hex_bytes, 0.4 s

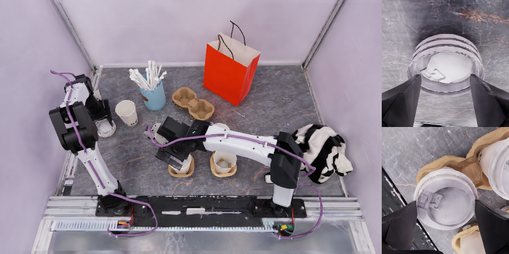R -74 819 339, -42 89 19, 41 0 91, 77. L -427 910 531, -1 100 5, 94 0 34, 63. Camera 953, -3 87 49, 100 3 0

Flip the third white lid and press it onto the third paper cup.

7D27FD8248008008002337F07FD8018017FC7E007D
